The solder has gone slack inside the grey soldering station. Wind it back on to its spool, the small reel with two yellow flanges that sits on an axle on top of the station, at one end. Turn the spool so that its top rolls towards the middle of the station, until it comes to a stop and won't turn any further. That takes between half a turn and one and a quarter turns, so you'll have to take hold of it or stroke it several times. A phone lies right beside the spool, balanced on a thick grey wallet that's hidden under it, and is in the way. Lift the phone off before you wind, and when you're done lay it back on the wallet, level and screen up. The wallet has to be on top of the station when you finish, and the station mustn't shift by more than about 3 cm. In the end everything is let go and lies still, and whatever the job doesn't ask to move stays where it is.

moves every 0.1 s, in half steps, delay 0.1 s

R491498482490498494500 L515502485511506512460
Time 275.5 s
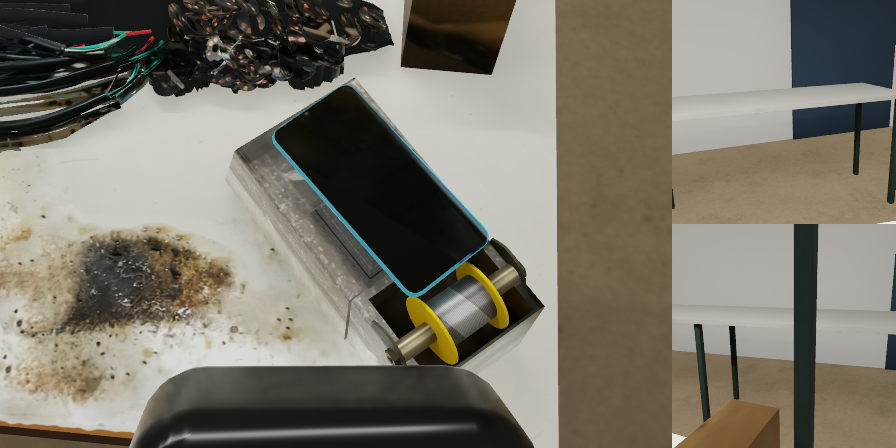C565 R577644383472530591596500530064e590653269 L419638380525525593596501474065e415655267

R480498465482494491500 L529504471521514523460
R472492451479492487500 L544512456521516523472
R469494441479492487500 L546510448519512519492
R478494457487494489500 L538508460513510513500
R478498457486494491500 L534510462513510513500e512512445
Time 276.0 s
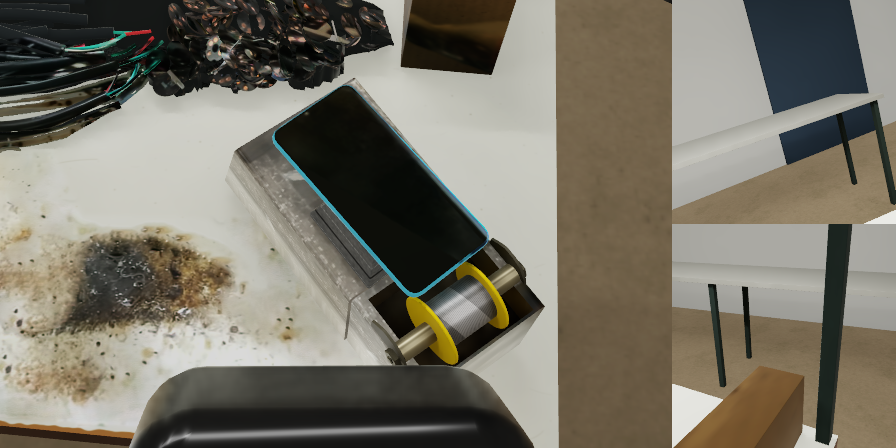C565 R571643372470545584594498534064e597648271 L428639371532515594591524465025e420660257

R470498445481494489500 L544508454519512519500e515510433
R474494457487494489500 L534510460515508513500
R476496457488494491500 L532510463513508513500
R472498445482494491500 L546508456517512519500e515502443
R476494455486494491500 L538508462513510513500e502496446
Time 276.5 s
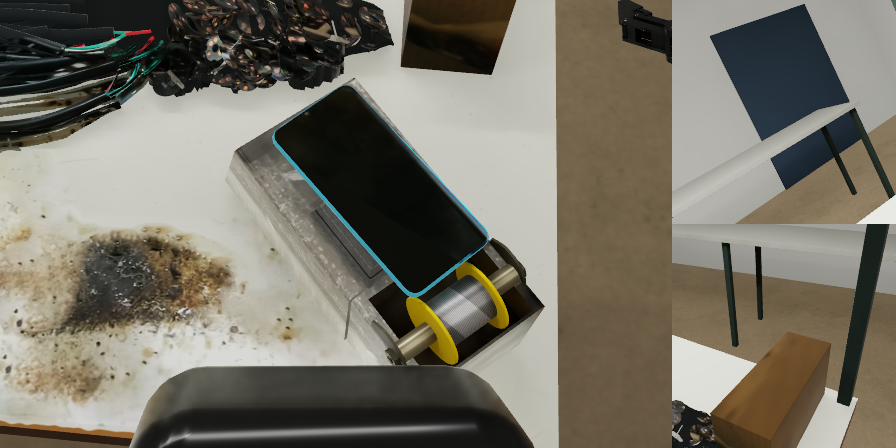C565 R565643360471558576592497538064e602640276 L438641361539507592581544462025e425662245

R476494457485494489500 L532510463515508513500
R470498445481494489500 L542508456519512521500
R476496457488494491500 L540508462513510513500e506492458
R478496457488494491500 L538508464513510513500e500490454
R470498445483494489500e523426521 L542512456517512521500
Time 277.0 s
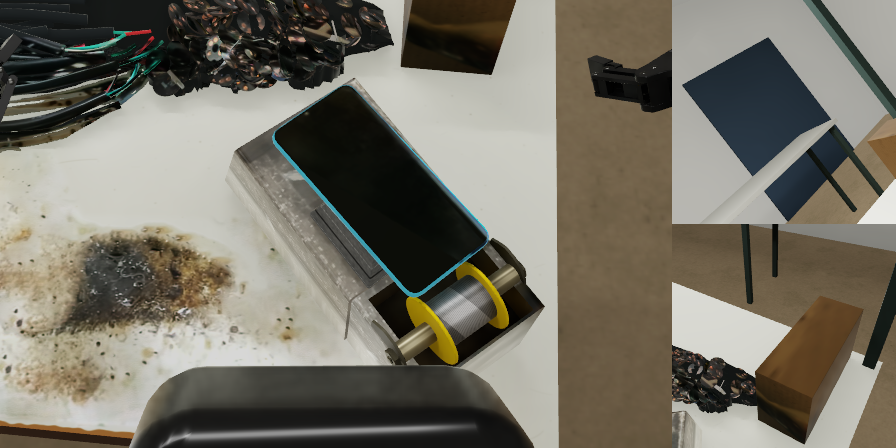C565 R558642348472570566591496542064e605628284 L449643351547501588569562462025e428662233

R474496457487492489500e528426509 L536508464513510513500
R480494459487494489500 L540508464513510513500
R472498447484494491500 L550510458519512519500e504486460
R474496457488492491500e507432512 L543508466515510513500e488484460
R476498457488494491500e508424506 L533514469511508514500
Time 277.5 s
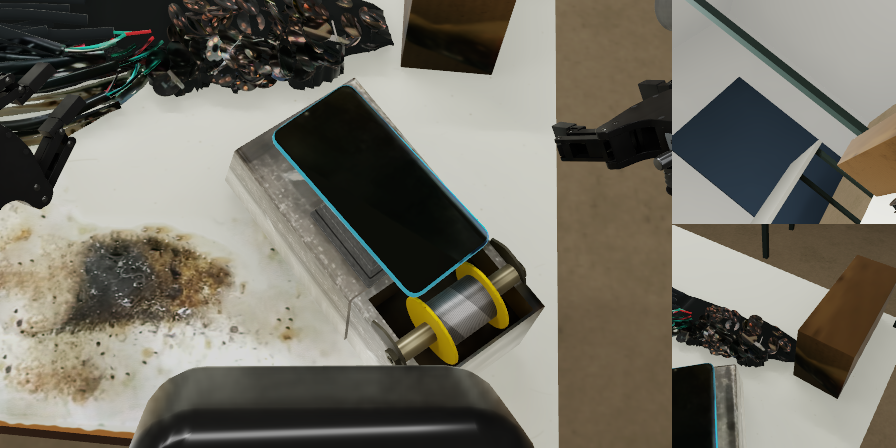C565 R550642335475581553588496548064e607612289 L461645341557497582553578467025e432660225

R472498449483496489500 L546516462517512521500
R474498459488494491500 L543510468513510515500
R474498459488494491500e487440515 L543510470513510513500e493488478
R470504447482494491500e479432515 L553514466519512519500e487486477
R474498461488494493500 L541516470513510515500
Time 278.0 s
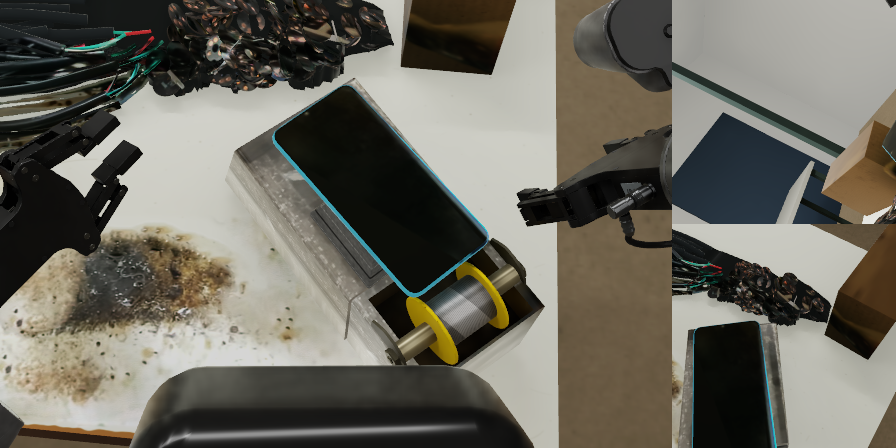C565 R544643323480589540586496551064e604597294 L472647333565495576536590475025e433658220

R472504461488494493500 L541518478511510516500
R468508455486494491500 L551518478515512519500
R468506459486492493500 L549516480515510515500e484494495
R475508467488494495500e471472515 L538516490513508513500e468494499
R479512473488496495500e474476511 L530518495511508514500
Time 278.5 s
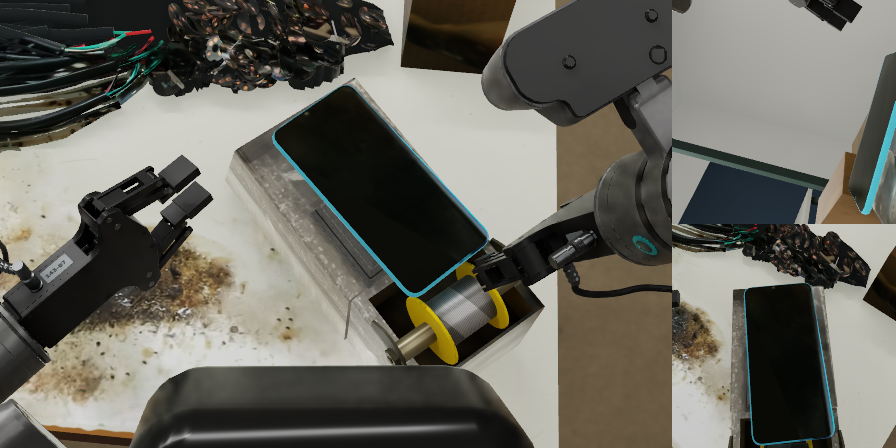C565 R537644313485595528583497556064e596587300 L484651327572496569520597485025e432657218

R481508479490496494500 L526514499511508514500
R483506483492496496500 L524510499508508510500e473500513
R487506487494496496500 L518506499506506508500e466496510
R491506488492498496500 L512510499506506510500
R492508490490498494500 L512508503509506512500
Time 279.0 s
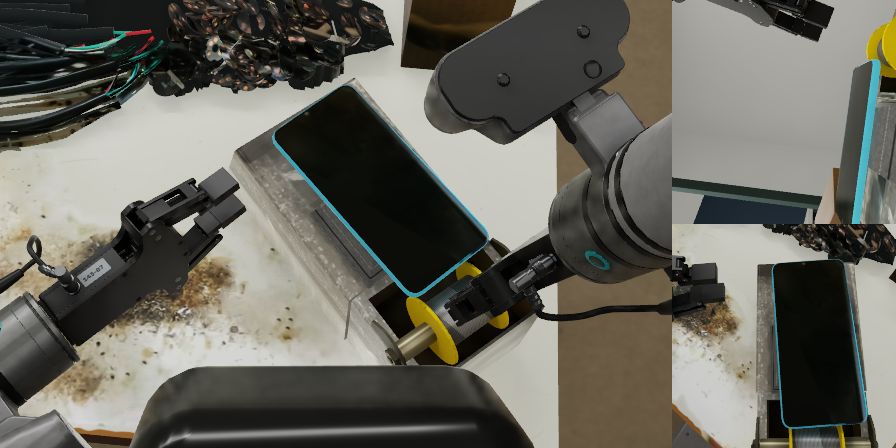C565 R533646309488597520581498558064e591584303 L489654327576497565510599492025e426656221

R492508490490496494500 L514508503511508512500
R492508490490496494500e484494507 L512508505511508514500e469498523
R494508492490498494500e488492505 L510508504509506512500e465496522
R494502496 L506504500504504506500
R496500498 L502504500
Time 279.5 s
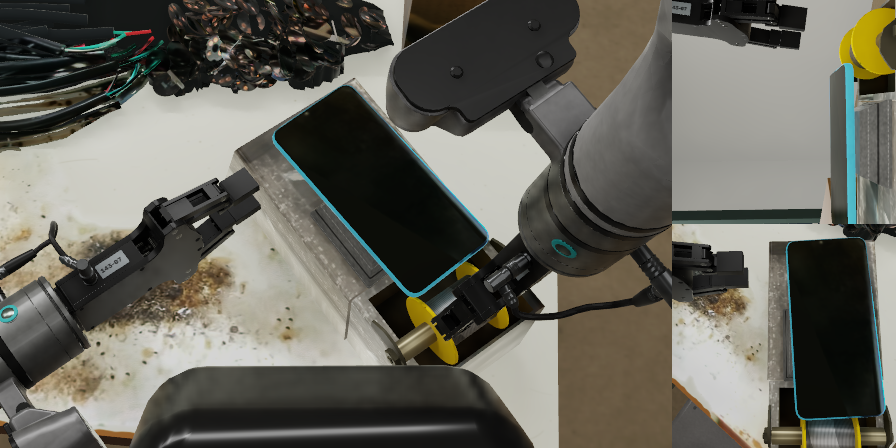C565 R531648307492599512580499560064e587584305 L492655328580500561500600500025e421657225

hold
hold
hold
R502512492500500502500 L520508507500498500500
R503522486 L541514512500494500500
R504516492 L530506509
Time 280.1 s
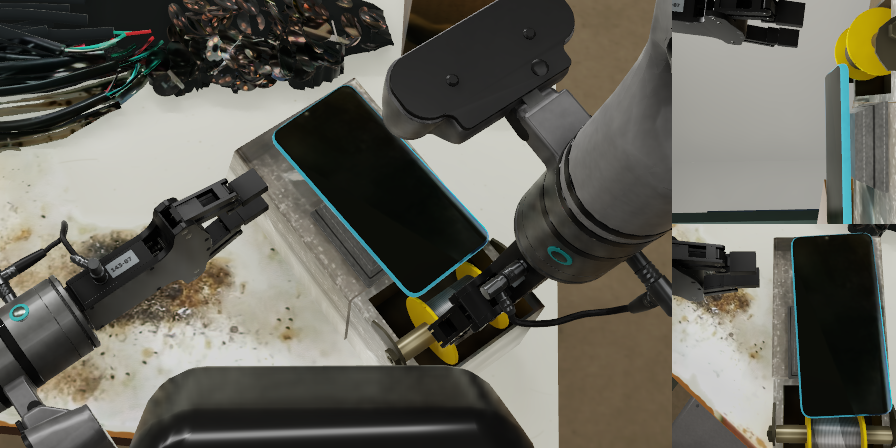C565 R531650305492599511580500560064e587584305 L495657329579500561500600500025e421657226

R500522498502502502500 L521500515e493504516
R500532498 L523498521e483504529
R500532496 L525502517
R498526498502502500500 L517502513500502500494
R498522500 L512500509500500500494
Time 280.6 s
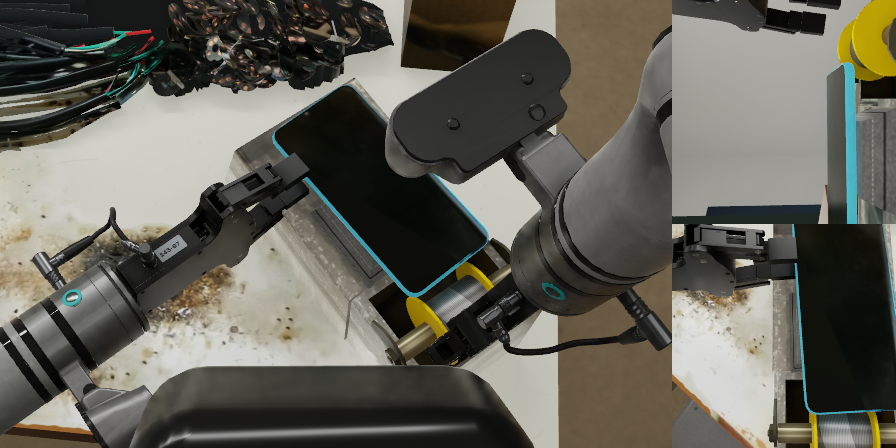C565 R531656304491599512581500559064e588588305 L501658332578500562500600500024e421659230

R498518502 L510498508500500500495
R498514502502502502500 L510496506e481498517
R500510500 L508496506e479496517
R500512502 L506502506500500502494
R500514504 L508502506500500500494
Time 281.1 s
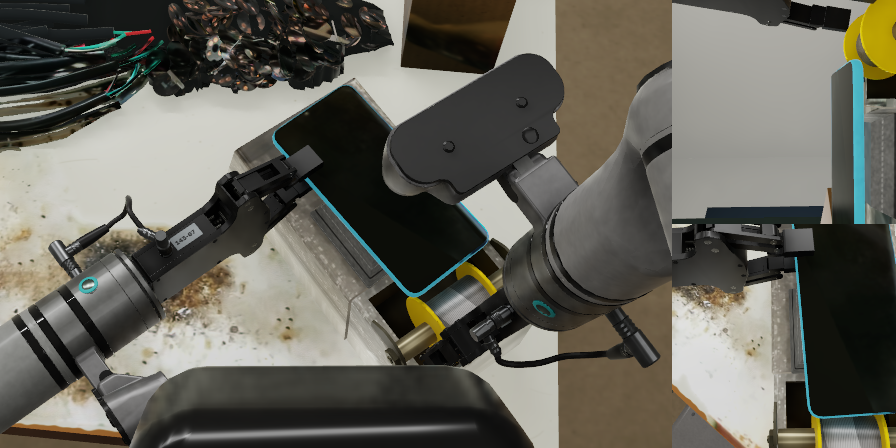C565 R531660304490599514581500558064e588590305 L503657334578500562500600500018e419659234

R498514502500502502500 L508502504502500500495
R500508500 L506500504500500500486e492498508
L504498500500500500486e488496509
L500498500502500500493
L500498500500502500493
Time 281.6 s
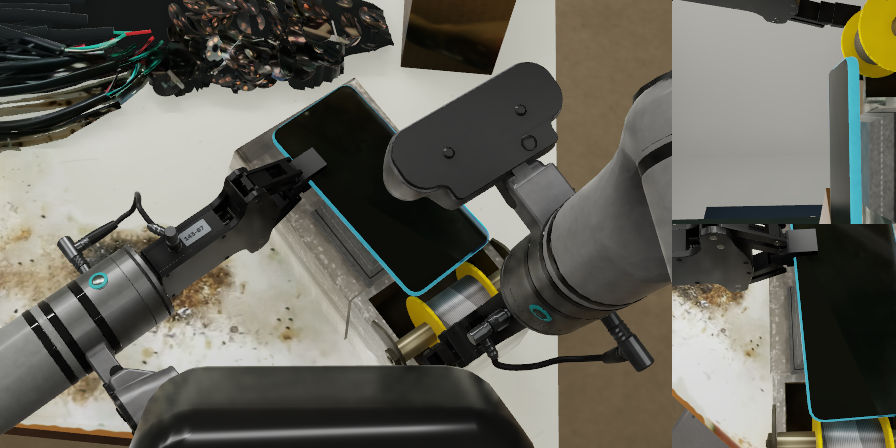C565 R531662305490599514582500558064e589592305 L504658335578500562500600500007e418659235

L500498500500500500493
hold
hold
hold
hold
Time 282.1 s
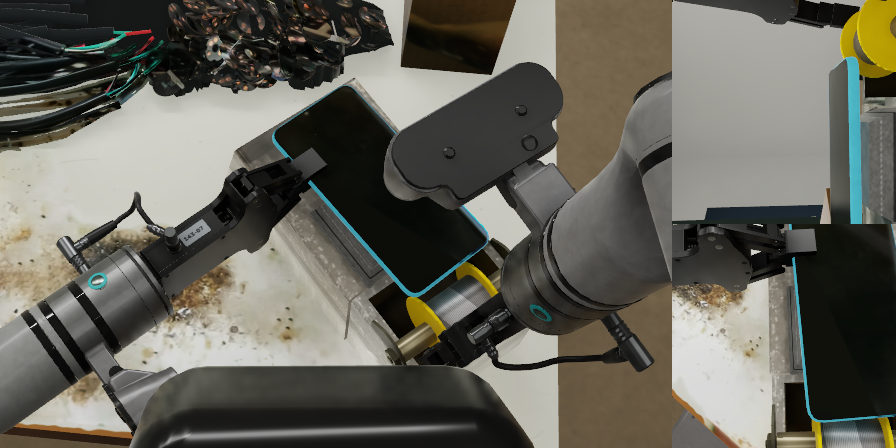C565 R531662305490598514582500557064e589592305 L504658335578500562500600500007e418659236

L500486500
L500474500
L488468497
L474474493
L449484488
L435492483
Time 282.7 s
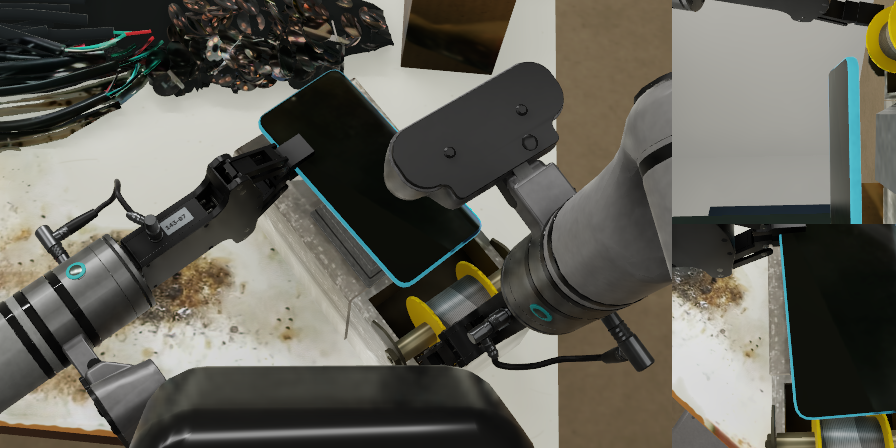C565 R531662305490598514582500557064e589592305 L501652334578500562500600501007e413656236

L429494481
L457496486
L461498486
L455498482
L449500486
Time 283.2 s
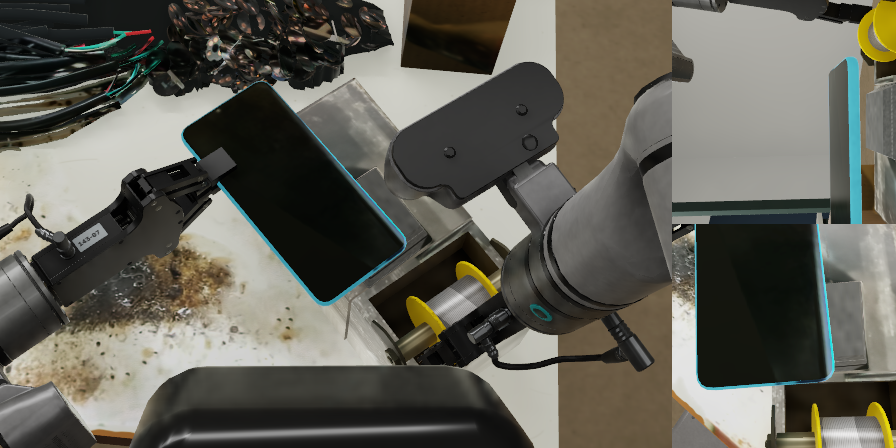C565 R531662305490598514582500557064e589592305 L487650330578500562500600501007e410652228

L461500488
L467500489
L478502493
L484500493
L486498493
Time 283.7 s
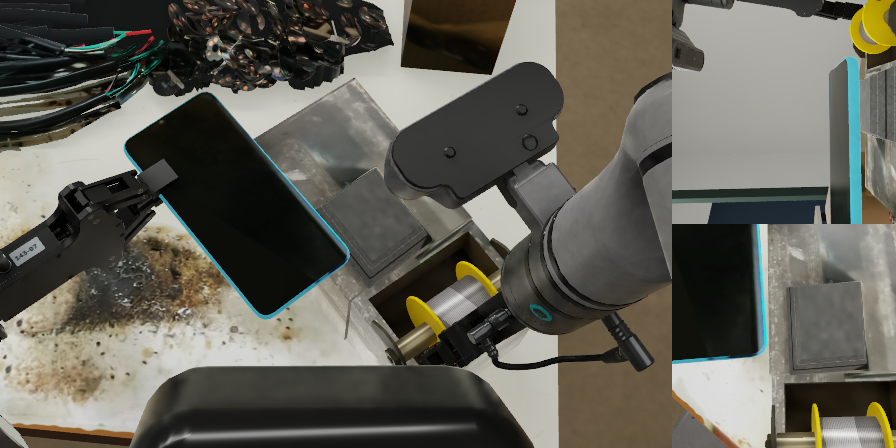C565 R531662305490598514582500557064e589592305 L479649328578500562500600501007e409650224

L484496495
L486496495
L486498495e504500496
L486498495e506502496
L490498496
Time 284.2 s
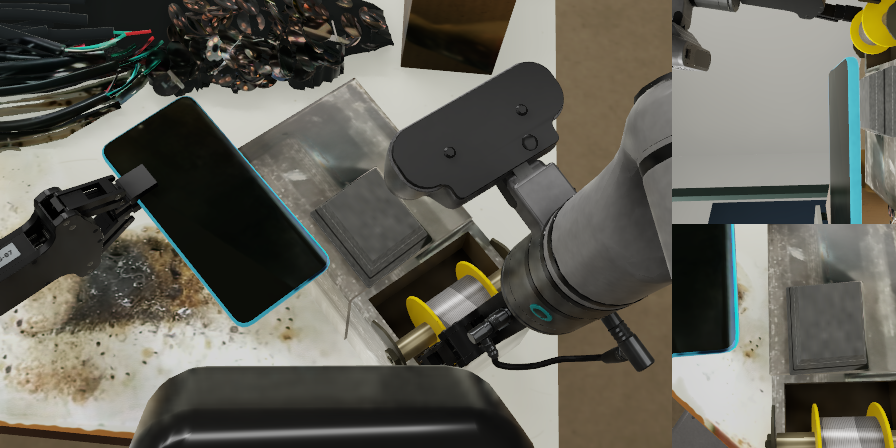C565 R531662305490598514582500557064e589592305 L476648326578500562500600501007e408649222

L496500498
hold
hold
hold
R496496506494500494480
R492492510488500491480
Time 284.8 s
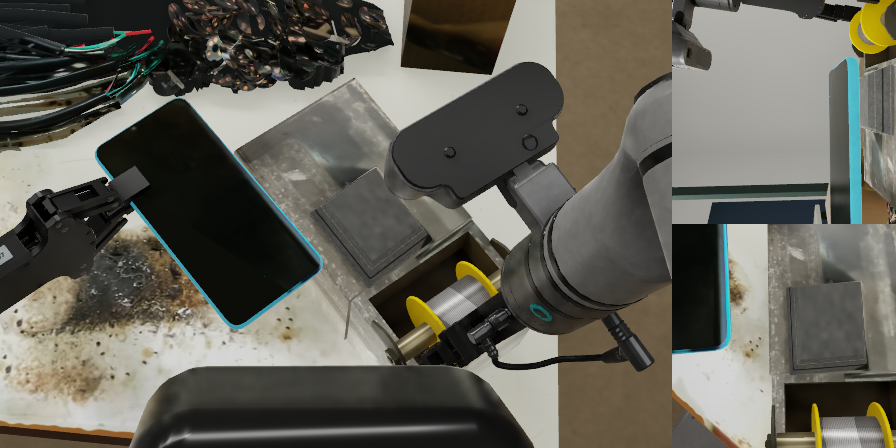C565 R531662305490599513582500557061e588592306 L475648326578500562499600500007e409649222

R489494513479500485486
R485494513473498481500
R481496517471500481500
R479500519471500481500
R479504521471500481506
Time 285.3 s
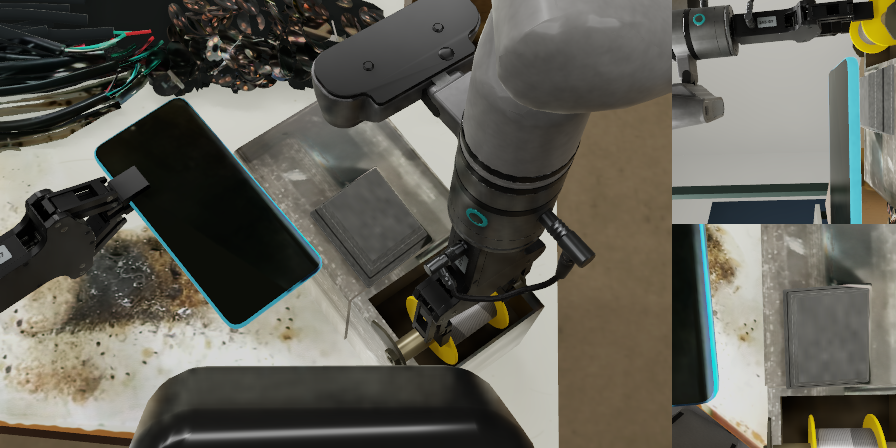C565 R529660308506599491582500558048e574591311 L475648326578500562500600500007e409649222

R479506521473500479500
R481508519473502479500e400492504
R481512519473500479500e390494497
R483512515479500485500
R486512511485500489500
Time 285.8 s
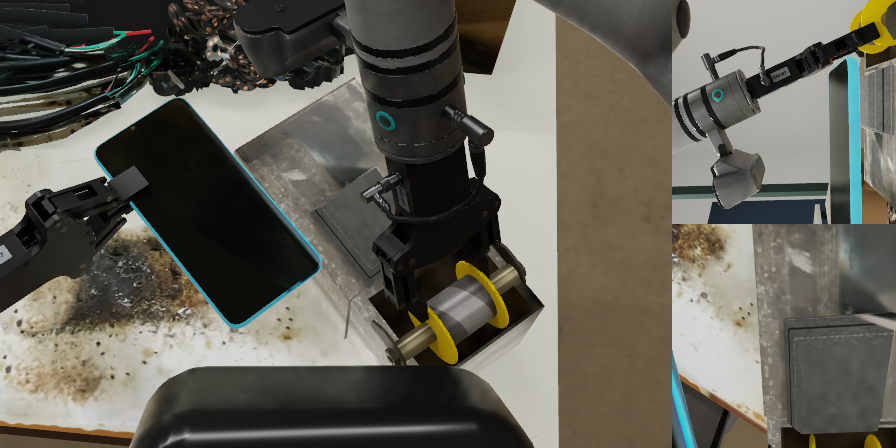C565 R526662313523591466582501558048e553591313 L475648326578500562500600500007e409649222

R492504502500500498516
R496498498512500505516
R506488490521498517512
R511488487527500521500e610450497
R515488487529500523500e609446485
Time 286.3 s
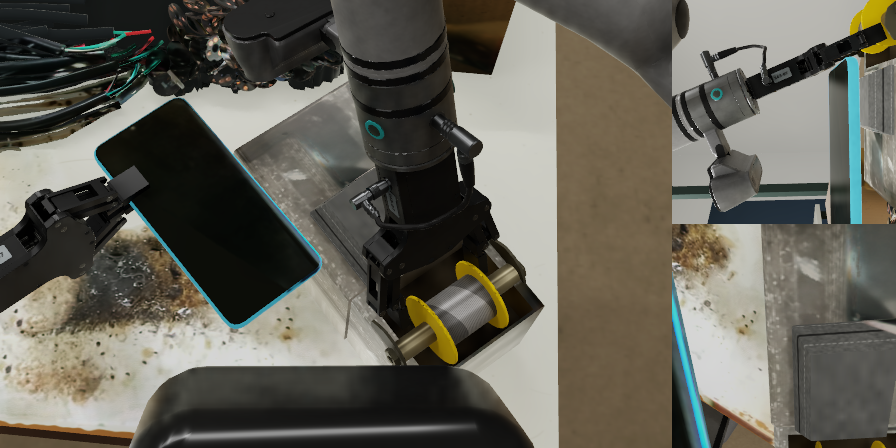C565 R525662312520594472582500558063e555590313 L475648326578500562500600500007e409649222

R517490487529502521500
R517494485529500521500
R515498485529500521500
R515500487531500521500
R517504487531500521500
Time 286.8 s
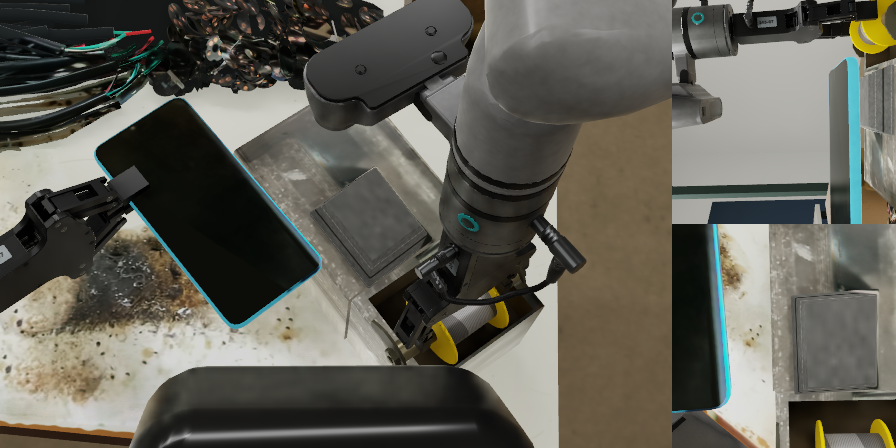C565 R528660307501600498582500558064e579581307 L475648326578500562500600500007e409649222

R516506489525500517500
R512506493517500511500
R502500502502500502480
R498496506490500492480
R492494510479500485486
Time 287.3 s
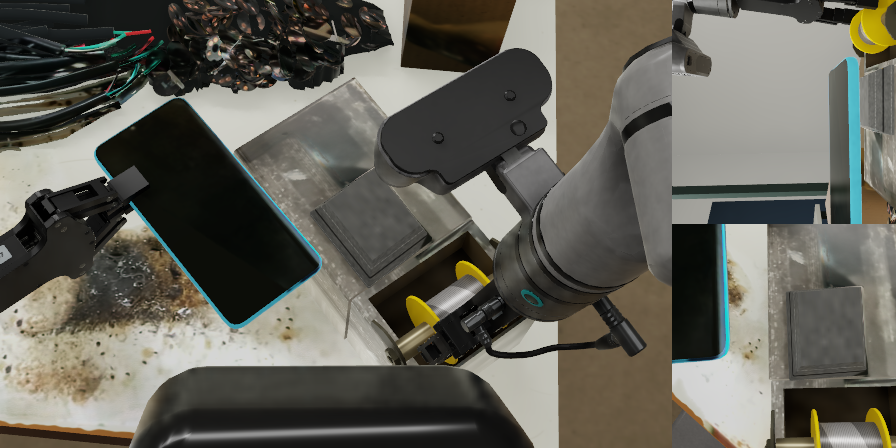C565 R530661306492599512582500558053e588579302 L475648326578500562500600500007e409649222

R486494511471500481500
R483498515471500479500
R479500519471500481500
R477502523473500481506
R479506521473500481500
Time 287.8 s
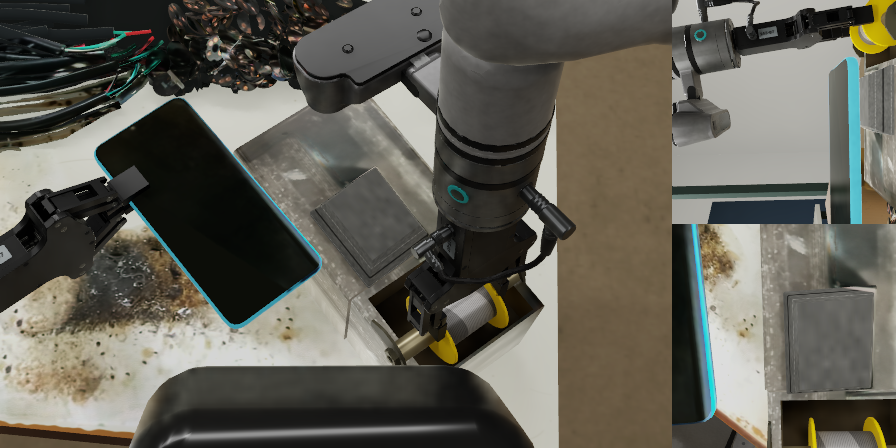C565 R529660309510598486582500558048e571583310 L475648326578500562500600500007e409649222

R479510519473500479500
R481512519471500479500
R483514513477500483500
R486514509485502487500
R492506500500500498516
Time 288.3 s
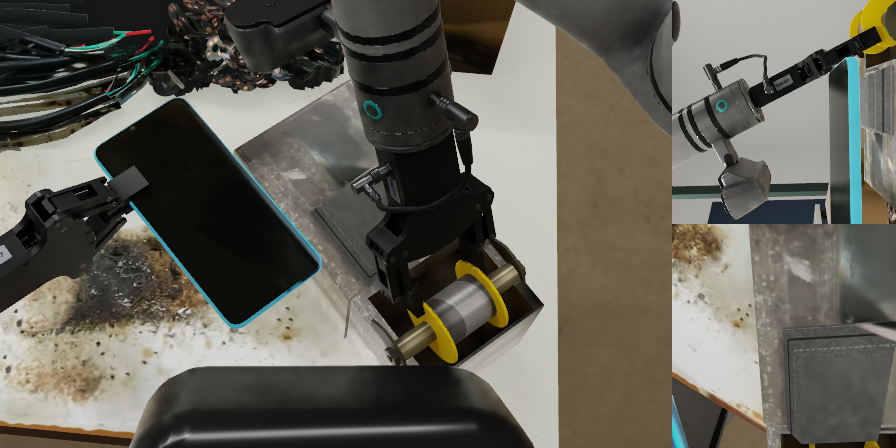C565 R526662313525589463582501557048e549589312 L475648326578500562500600500007e409649222

R496500496512500507516
R506488490521498517512e592450502
R514486489527500521500e608444493
R515486485529500523500
R515492487529500523500
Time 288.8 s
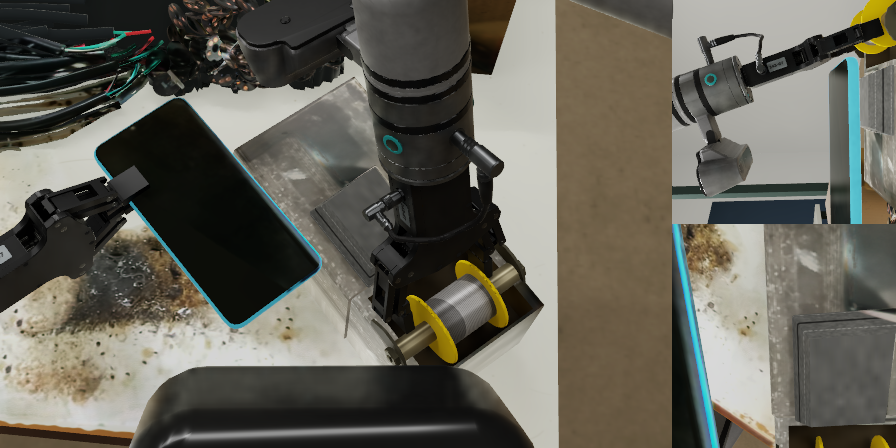C565 R526661311516596477582500557063e560583311 L475648326578500562500600500007e409649222

R515494485529500521500
R516496489529502519500
R512498493519500513500
R510500496514500509500
R508502494517500511500
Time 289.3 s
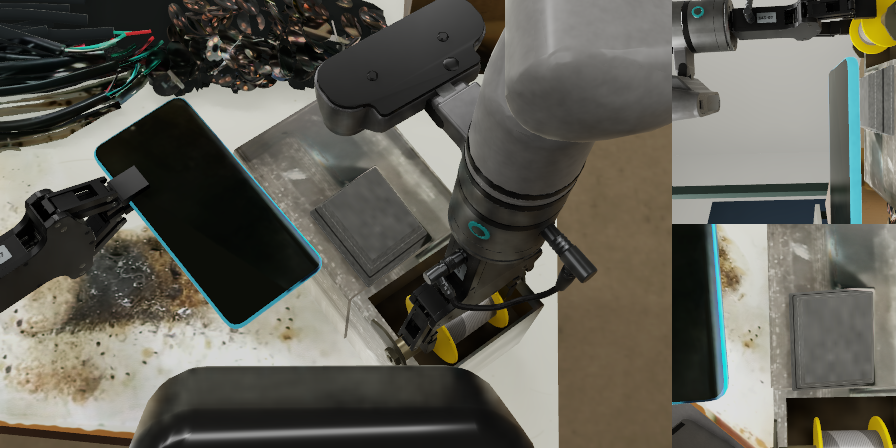C565 R528660308501600499582500557064e580577305 L475648326578500562500600500007e409649222

R510502492517500513500
R508502496512500509500
R508504496512500507500
R506504494514500509500
R506504496508500506500
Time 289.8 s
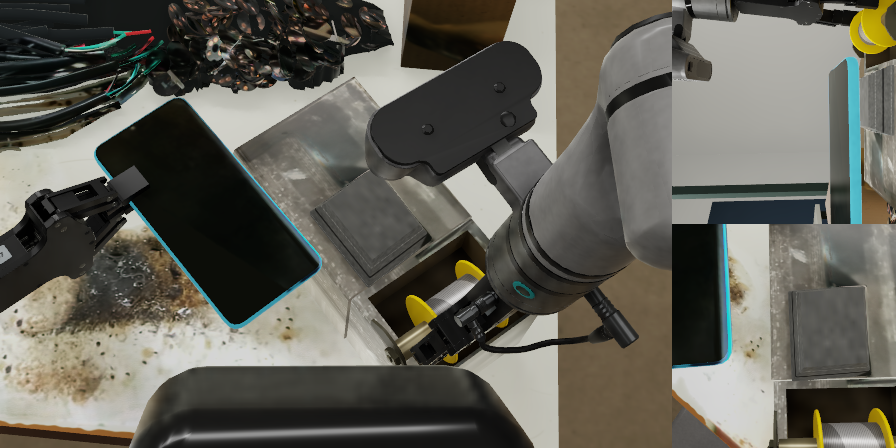C565 R530661305491599512582500558064e589574300 L475648326578500562500600500007e409649222

hold
hold
hold
hold
R498496506494500494480
R496494510488500491480
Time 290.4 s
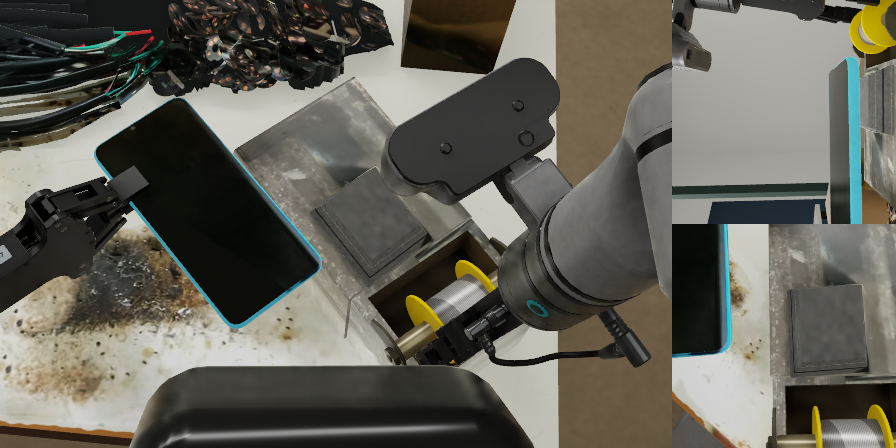C565 R530661306490599513582500557061e589574299 L475648326578500562500600500007e409649222

R490496510479500485486
R486496511471500481500
R483498515469500479500
R481500519471500479500
R479504523473500481506
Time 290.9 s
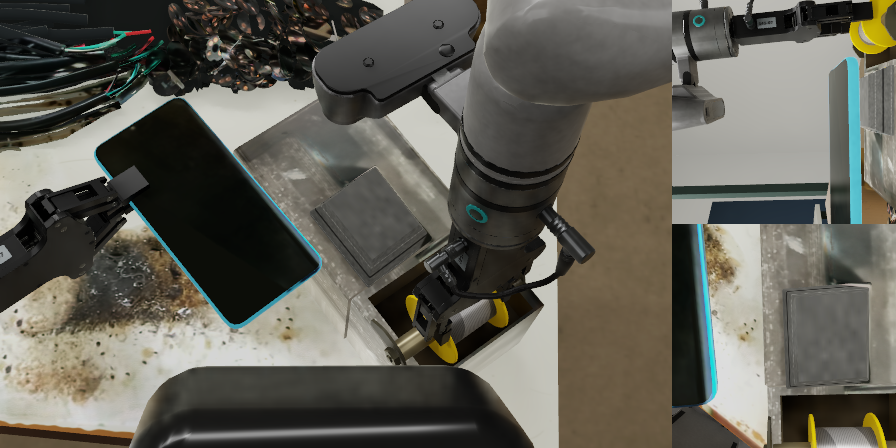C565 R529660308506599491582500557048e575578307 L475648326578500562500600500007e409649222

R479506521473500481500
R481510519473500479500
R481512517473500479500
R485514513479500483500
R488514509485500487500
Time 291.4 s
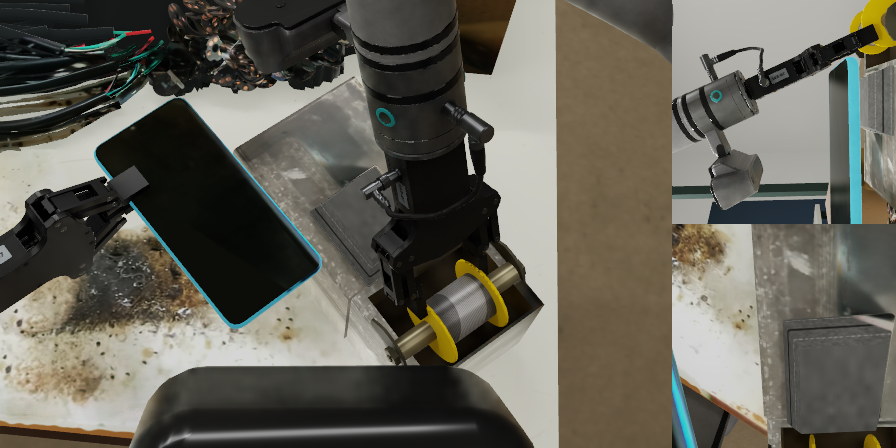C565 R526661313523591466582501557048e552586312 L475648326578500562500600500007e409649222

R494506502498500498516
R498500496510500506516
R506490490521500517512
R509488488527500521500e610442491
R515486487529500523500e609442479
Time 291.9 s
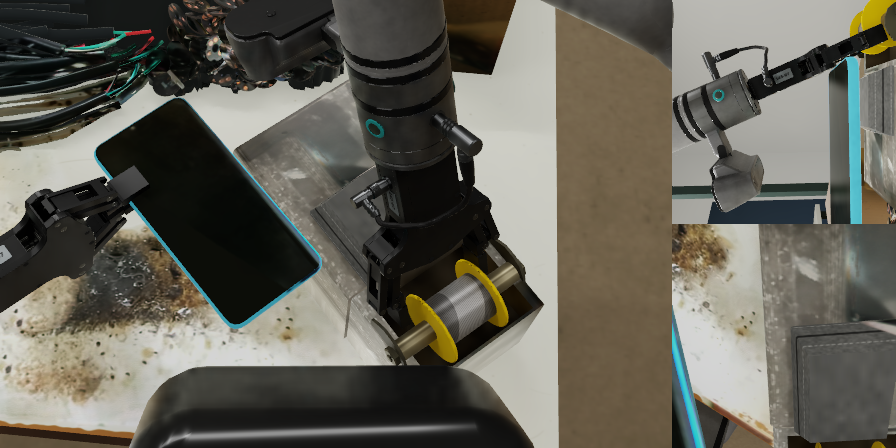C565 R525662312520594472582500557063e555585311 L475648326578500562500600500007e409649222

R515488487531500523500
R515492487531500521500
R515496487531500521500
R515500485531500521500
R517502487529500521500
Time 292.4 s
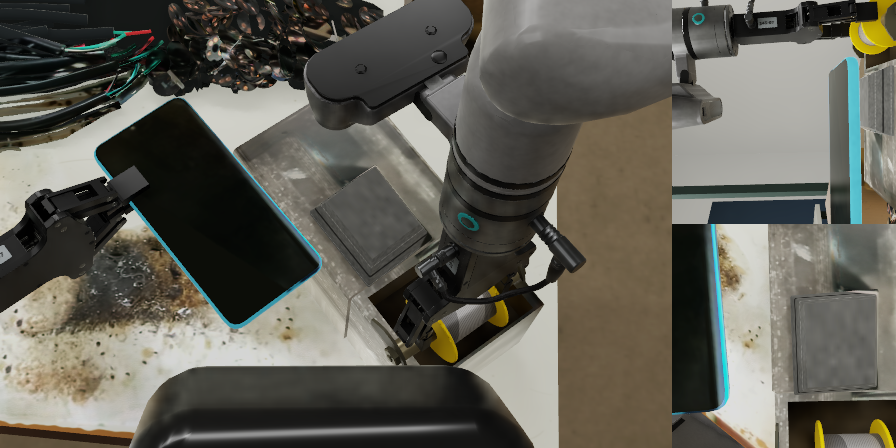C565 R528661308501600499582500557063e578574304 L475648326578500562500600500007e409649222

R514504491523500517500
R510504496519502513500
R502500502504500502480
R498496506492500492480
R490494510479500485486
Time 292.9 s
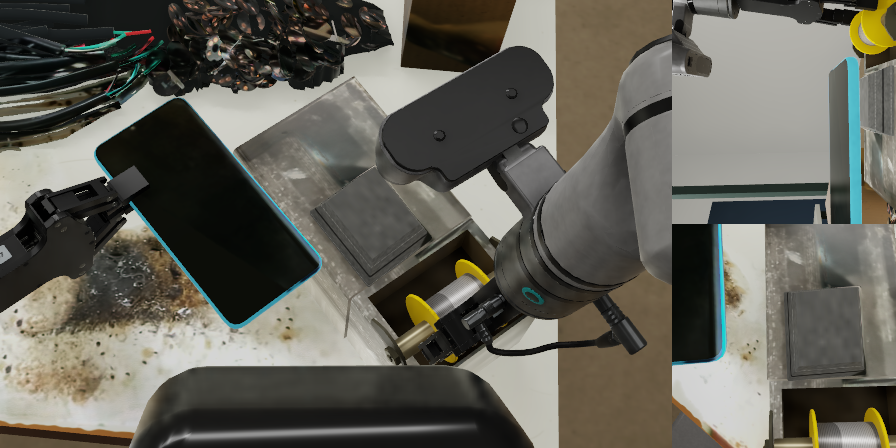C565 R530661307492599512582500557053e588571298 L475648326578500562500600500007e409649222

R486496511471498481500
R483498515469500479500
R481500519471500479500
R479504521473500481506
R479506521473500481500
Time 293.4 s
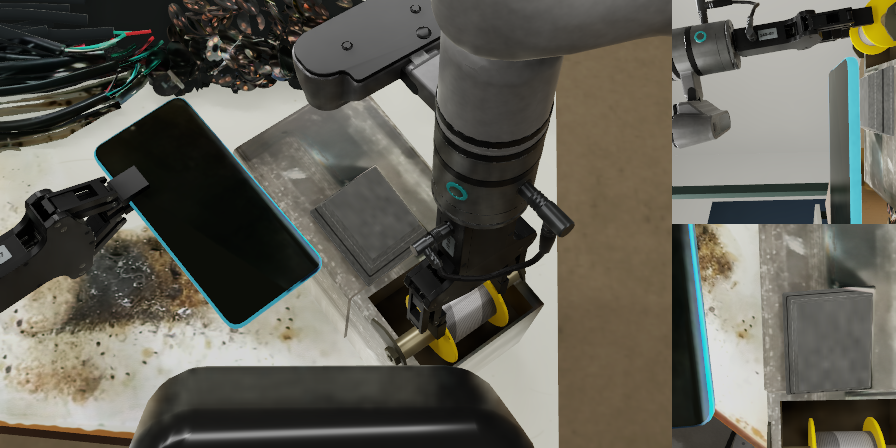C565 R528660310510598486582500557048e570577307 L475648326578500562500600500007e409649222

R479510519471500479500
R481512519471500479500
R485514513479500483500
R486514509485500487500
R492506500498500498516
